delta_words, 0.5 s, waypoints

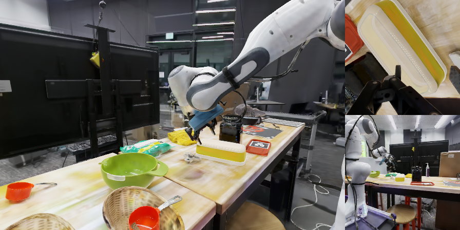R 155 250 788, 43 83 36, -83 52 -22, 71. Camera 361, 0 18 98, 100 -1 0

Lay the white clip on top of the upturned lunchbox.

R left 41 down 7 away 9 tipnear 4 cw 22 tipleft 14 close 15
